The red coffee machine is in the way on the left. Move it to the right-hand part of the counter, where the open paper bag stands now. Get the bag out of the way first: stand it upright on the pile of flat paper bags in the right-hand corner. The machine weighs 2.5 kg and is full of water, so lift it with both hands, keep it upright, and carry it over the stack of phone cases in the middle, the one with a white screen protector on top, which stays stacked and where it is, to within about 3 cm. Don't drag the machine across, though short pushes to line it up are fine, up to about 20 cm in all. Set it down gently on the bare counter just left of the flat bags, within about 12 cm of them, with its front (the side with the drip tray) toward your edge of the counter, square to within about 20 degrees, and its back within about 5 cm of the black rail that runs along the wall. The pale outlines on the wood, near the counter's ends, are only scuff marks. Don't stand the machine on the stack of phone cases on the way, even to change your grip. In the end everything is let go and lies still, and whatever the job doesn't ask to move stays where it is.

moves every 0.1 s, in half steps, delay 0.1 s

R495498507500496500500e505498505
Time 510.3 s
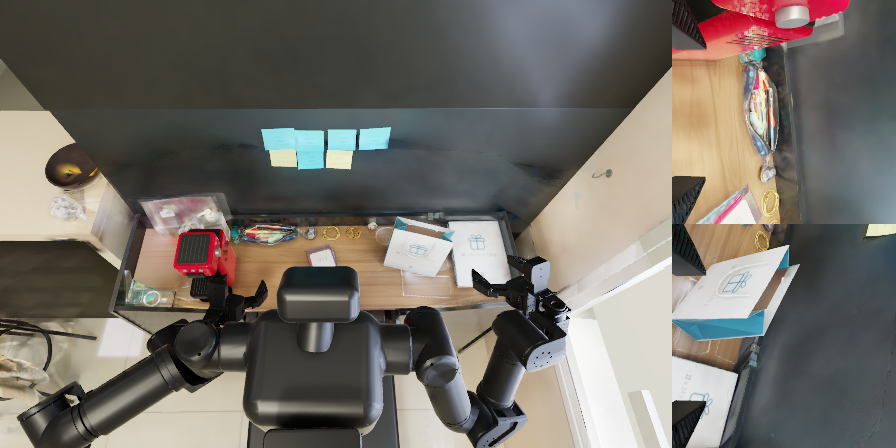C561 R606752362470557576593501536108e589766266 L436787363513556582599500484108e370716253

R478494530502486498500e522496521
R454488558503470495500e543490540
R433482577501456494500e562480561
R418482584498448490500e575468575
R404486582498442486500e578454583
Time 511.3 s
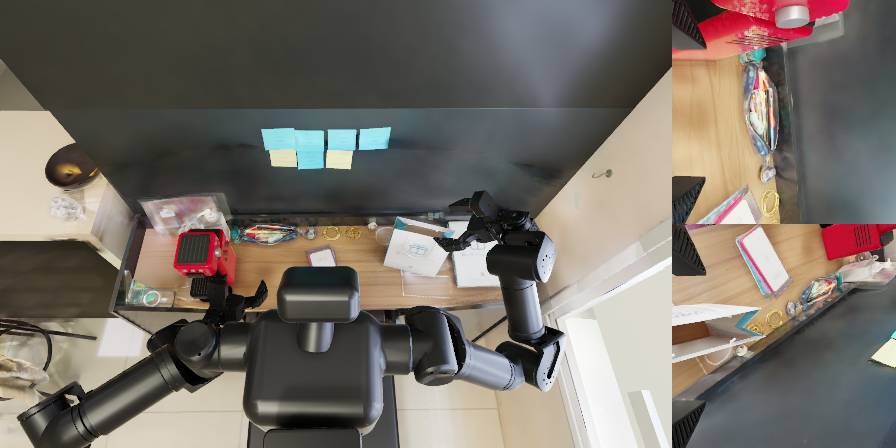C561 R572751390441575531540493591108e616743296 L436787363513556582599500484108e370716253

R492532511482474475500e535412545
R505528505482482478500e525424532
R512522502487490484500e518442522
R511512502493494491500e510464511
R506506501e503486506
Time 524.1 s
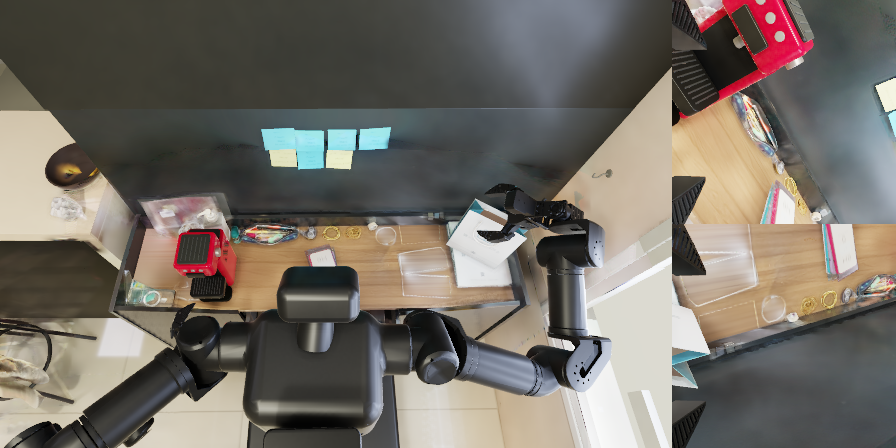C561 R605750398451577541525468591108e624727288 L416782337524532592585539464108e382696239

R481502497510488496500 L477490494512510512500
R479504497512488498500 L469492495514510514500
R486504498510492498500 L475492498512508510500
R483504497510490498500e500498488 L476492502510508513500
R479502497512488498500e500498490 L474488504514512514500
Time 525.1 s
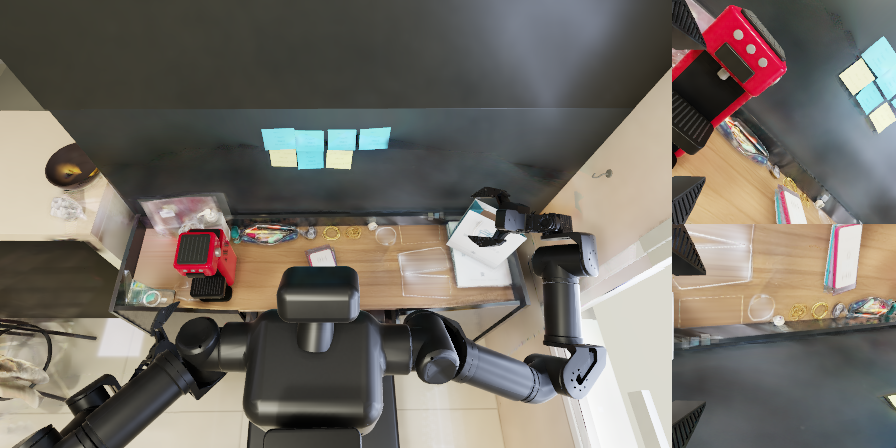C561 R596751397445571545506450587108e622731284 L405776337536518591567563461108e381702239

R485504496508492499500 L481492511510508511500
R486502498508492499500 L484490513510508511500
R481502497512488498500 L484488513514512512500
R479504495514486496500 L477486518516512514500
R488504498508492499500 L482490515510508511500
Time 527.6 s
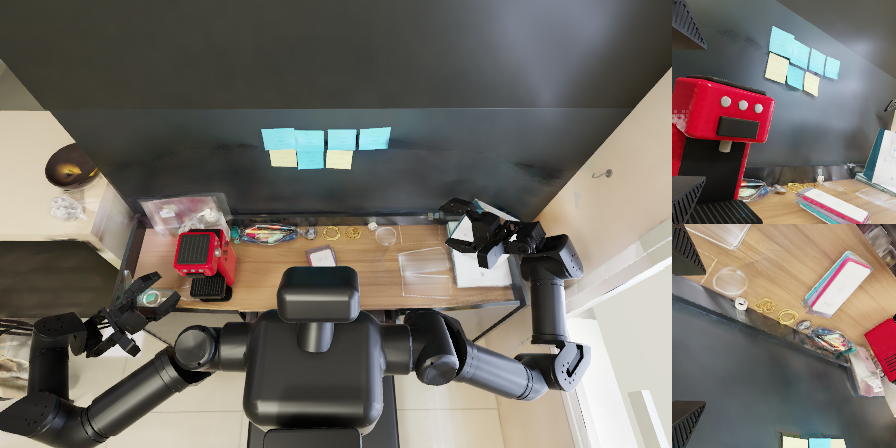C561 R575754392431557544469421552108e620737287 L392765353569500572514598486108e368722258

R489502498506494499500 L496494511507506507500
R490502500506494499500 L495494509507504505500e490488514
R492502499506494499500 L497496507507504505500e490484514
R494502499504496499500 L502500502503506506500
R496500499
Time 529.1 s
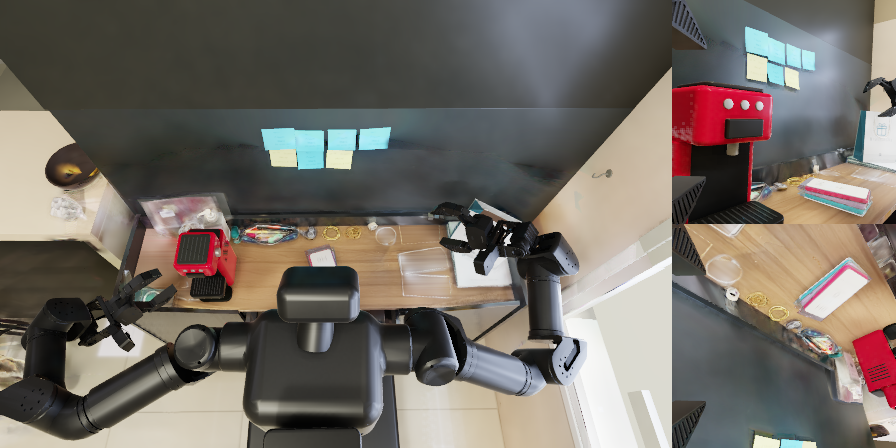C561 R571755391427554543463417541108e620739290 L391764355576500565502600497108e365719263

R494502499504496499500 L501496504505504503500
R494500499 L499498504
R496500499 L501498504503502504500
hold
Le498490502
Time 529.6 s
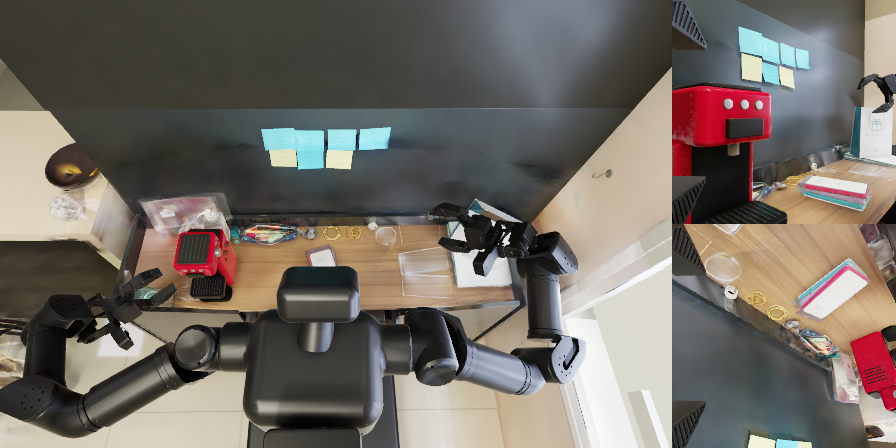C561 R570755391427553542462416539108e619739291 L391764356577500563500600500108e365720264

Le498490502
hold
hold
hold
R492504501e499502504
R470516505500498502500e497508507
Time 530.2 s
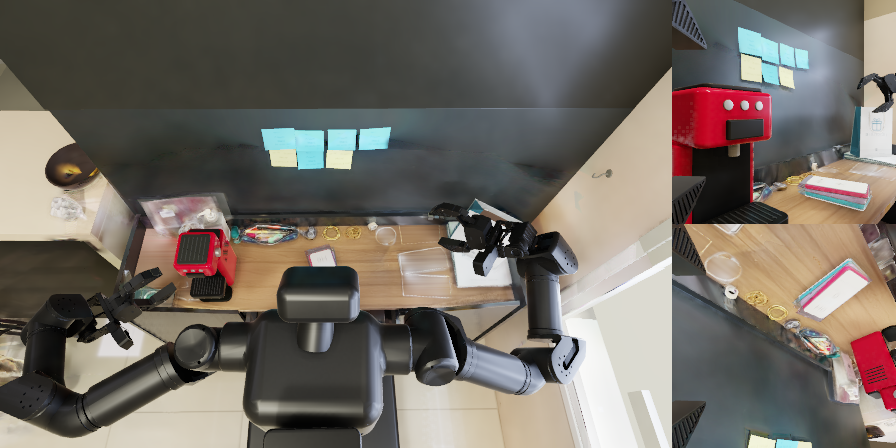C561 R569755391427553543462416539108e619740291 L391764356577500563500600500108e365719264

R443532509499496506500e491518509
R412546510498494511500e486528514
R386550510498492514500e481534519
R365548505501490516500e477538522
R348542500504488515500e472542525
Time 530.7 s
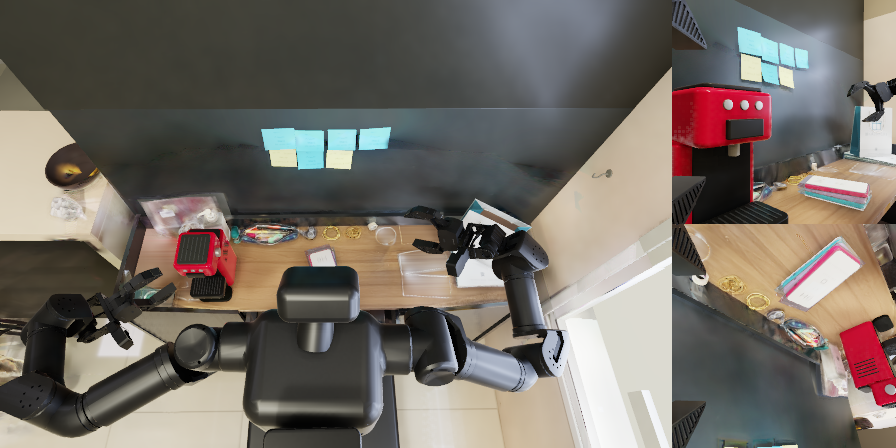C561 R546766395420545539468413537108e615746295 L391764356577500563500600500108e365718264

R335532492507486517500e470542529
R327516481511484520500e468540531
R331500470515484520500e468536529
R344486460515484520500e468532529
R361476455515484518500e472526529
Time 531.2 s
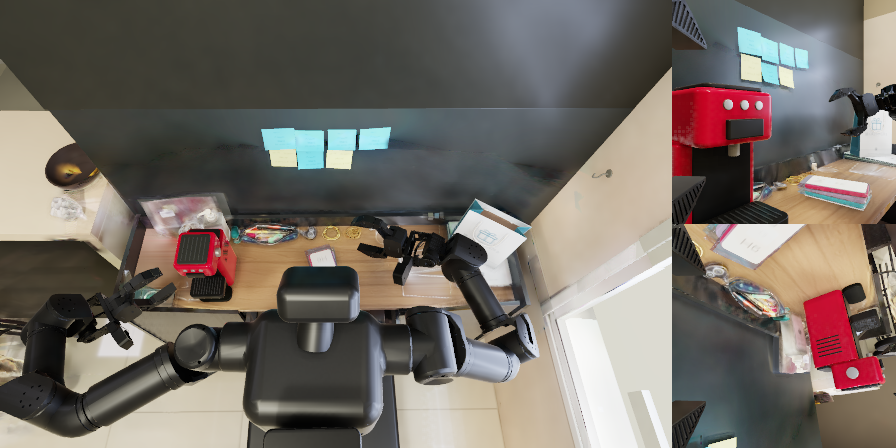C561 R504769390409526533480405523108e608755301 L391764356577500563500600500108e365718264

R386474455515486516500e476520526
R415476463512488512500e481514519
R450486476507492507500e488508512
R480492491e497504505
hold
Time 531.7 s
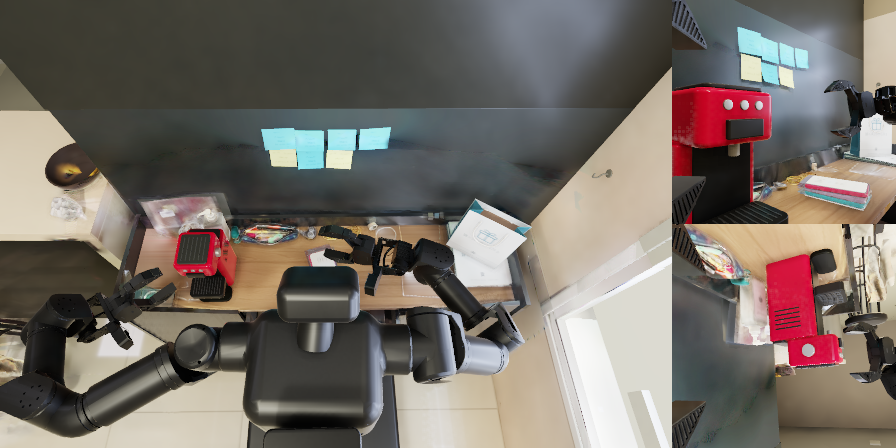C561 R485764382405515527488402512108e603759306 L391764356577500563500600500108e365718264

hold
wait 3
R494504501498502500500e498502498
R477508506496504503500e489510506
R450512506497504505500e476518514
R426514506497504507500e464524526
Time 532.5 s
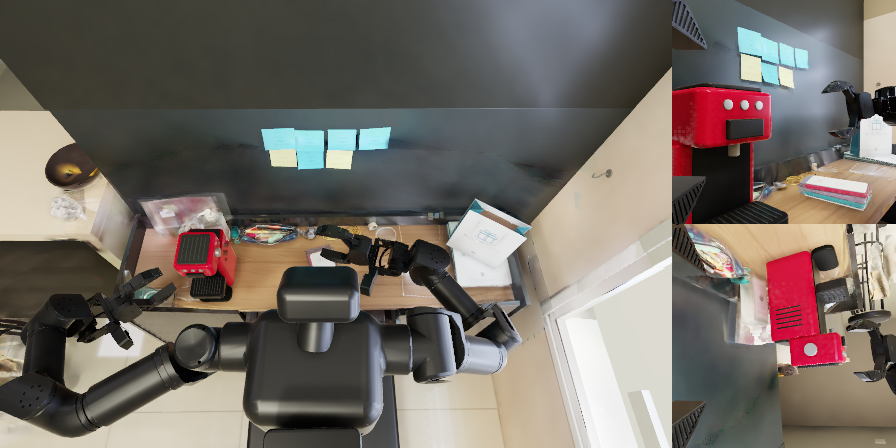C561 R481766384406514530490402514108e600761308 L391764356577500563500600500108e365718264

R403514501495502509500e455528533
R385514492495502509500e444530541
R371508480499502506500e438528544
R363502463503498506500e433524549
R362494449507496505500e431518551
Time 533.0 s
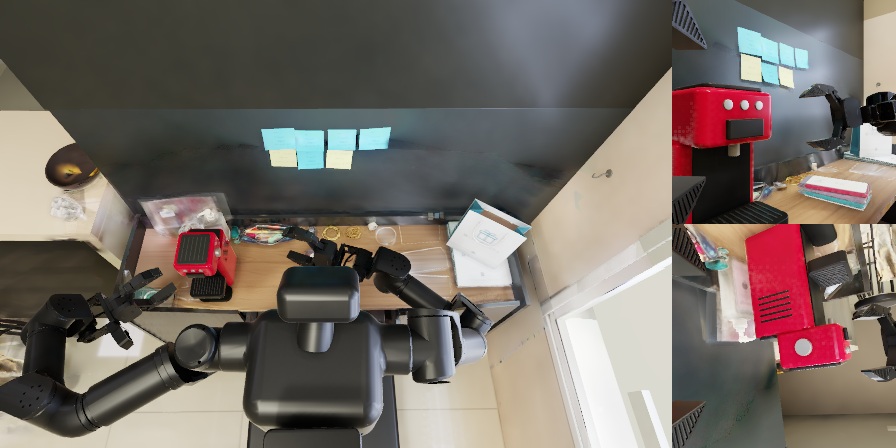C561 R451768382406509533496401516108e587768317 L391764356577500563500600500108e365718264

R369492440509496505500e431512551
R379488428511494504500e435506549
R396488421512494502500e440500544
R415486424514494502500e447496539
R434486431514492502500e457494533
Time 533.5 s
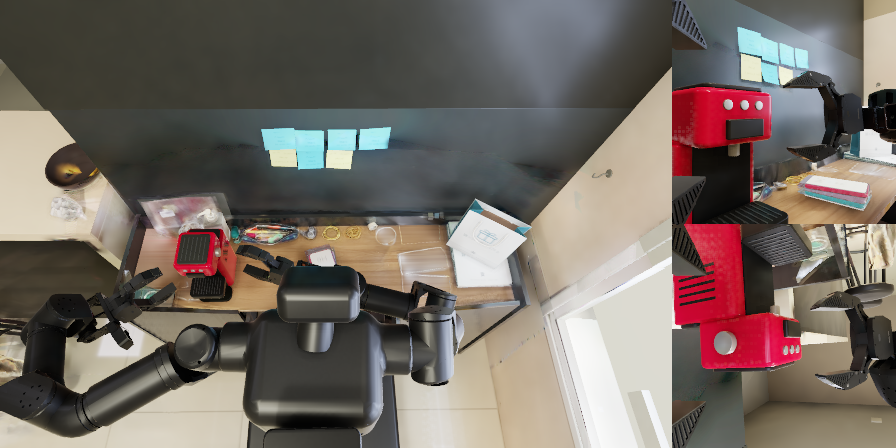C561 R423765366405502531499400506108e572770328 L391764356577500563500600500108e365718264

R453492447510494500500e467494523
R475498468506498501500e480496513
R490500485e493498505
hold
hold
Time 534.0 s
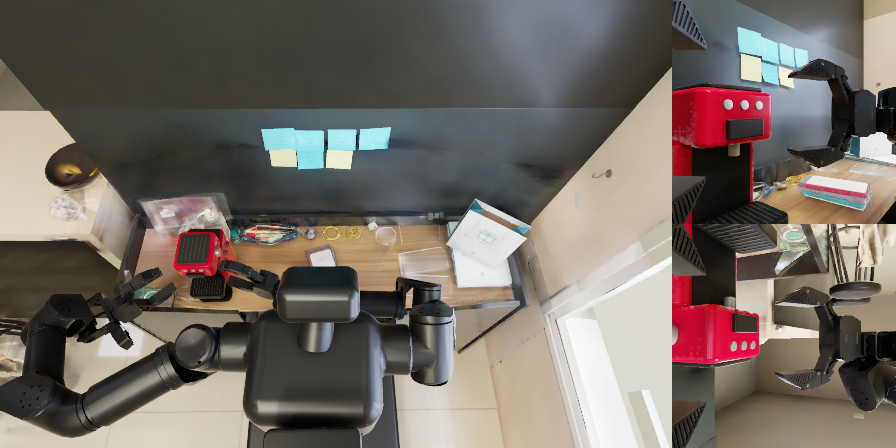C561 R417764358404500529500400500108e565769332 L391764356577500563500600500108e365718264

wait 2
R489500506 L507500507
R477500508 L517500516
R473498508 L523500519
R473500508 L523500517
R473500508 L523500517
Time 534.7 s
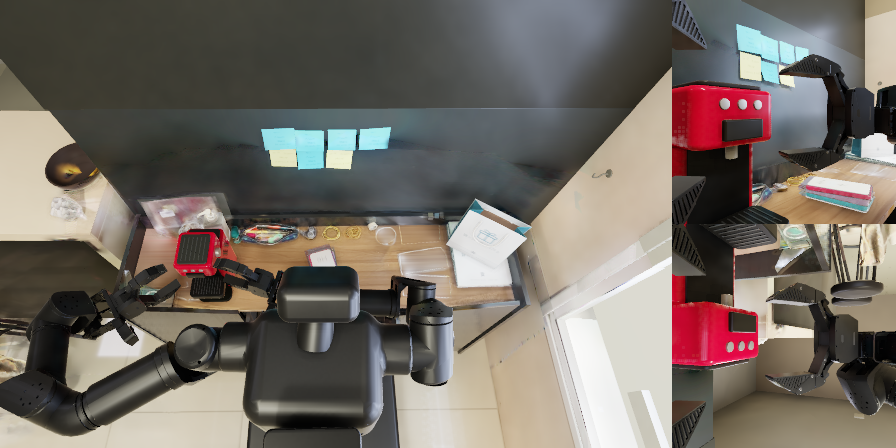C561 R412764360404500529500400500108e561769333 L394764359577501563499600500108e365719265

R471498509 L523500519
R471498511 L523500519
R473498510 L521500517
R485498506500500500460 L512500510500500498460
R496498503500498500460 L505498503500500498460
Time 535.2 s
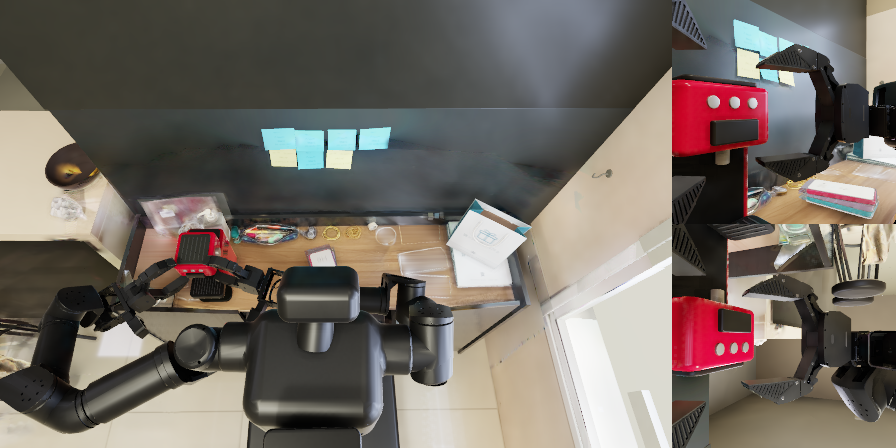C561 R405764362404500529500400500104e555769335 L399764363577500563500600500104e364719266

R500500502500500500460 L500498500502500500460
R501500504500500500460 L498500500502500500460
R500498502500500500460 L500498500500498498460
R500496502500500500460 L500496502500498498460
R500496502500500500460 L500496500500500500460
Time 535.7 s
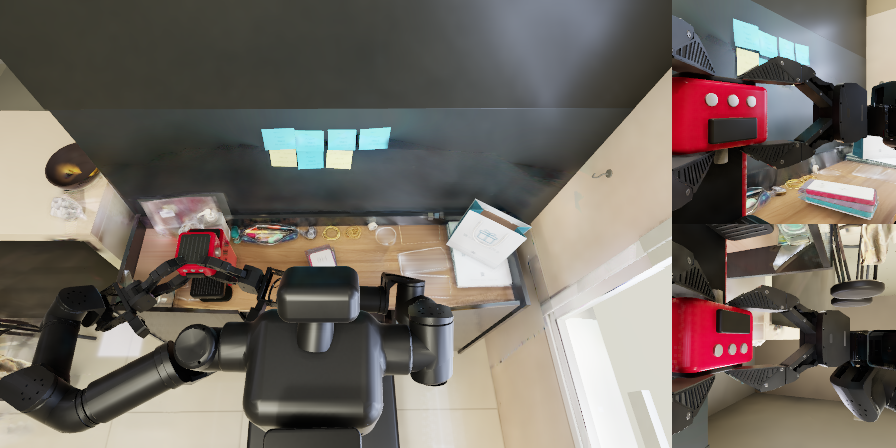C561 R405764362404500528500400500070e555769335 L399764363577501563500600500070e364719266

R500496502500500500460 L500496500502500500460
R500490502 L500488500
R500482502 L500480500
R502462502 L500462502
R503444506 L501444506
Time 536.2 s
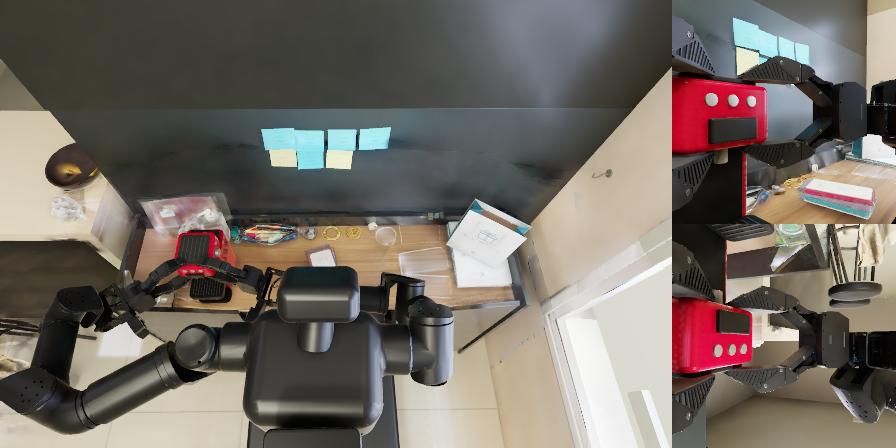C561 R405763361404503528498400502071e555768336 L400763362578502563499600498070e365718265

R513426508 L511426508
R524420508505502505490e518480525 L521420507
R537424506503502506490e530480524 L535426505
R545430505 L543430505
R529452506 L527454504
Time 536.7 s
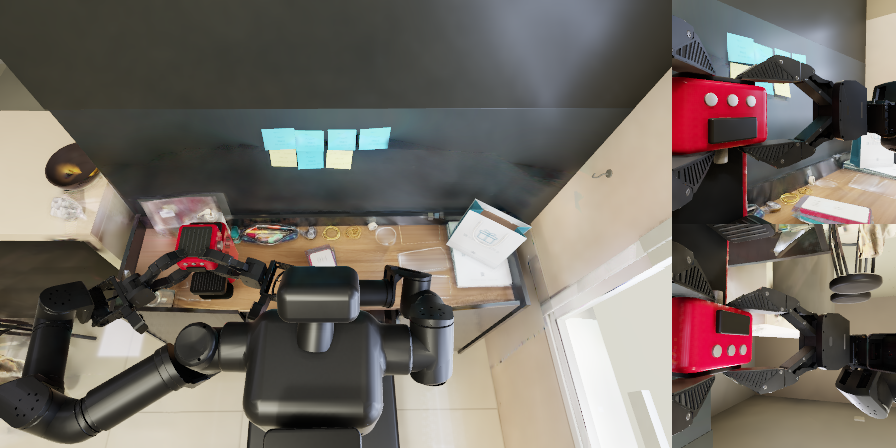C561 R412749361404502528498400502071e559765339 L406749363577503563499600498070e366715261

R511470504 L507472505
R503482506 L501482504
R503482506 L499482504
R503480506 L499482504
R503480506 L499482504
R501482506 L499484504
R501482506 L499484504
R501486504 L499486504
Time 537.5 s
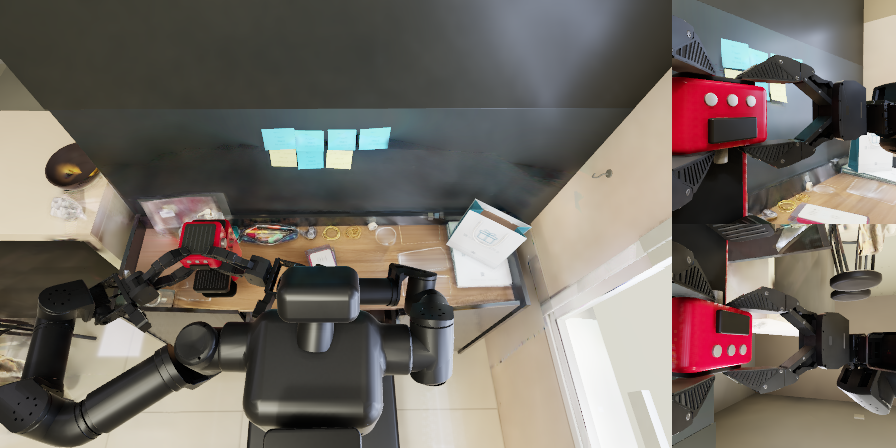C561 R413747361404502528499400501071e561765339 L407747363578502563499600499070e367714259

R501486504 L499488504
R501486504 L499488504
R501490504 L498490502
R500492502 L498490502
R500494502 L498494502
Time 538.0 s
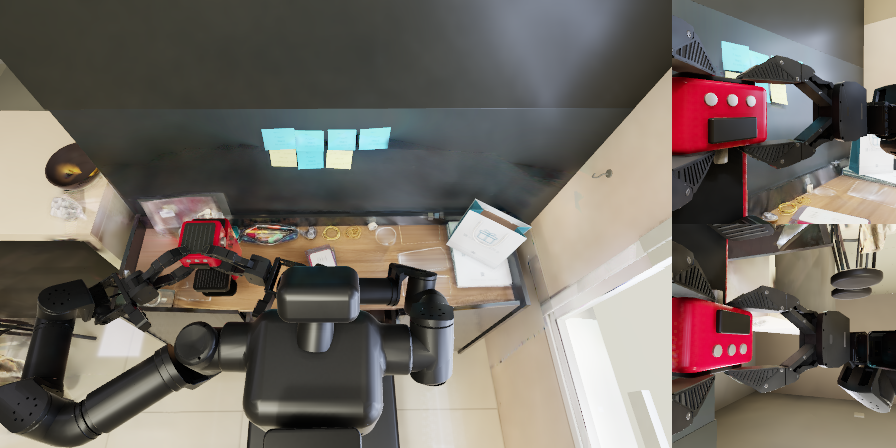C561 R413746362404501528499400501070e561765340 L407746363577501563499600499070e367714259

R500494502 L500494502
R500494502 L500494502
R500496502 L500496502
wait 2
R512498500 L512498502
R525498502 L523496502
R531500501 L529500502
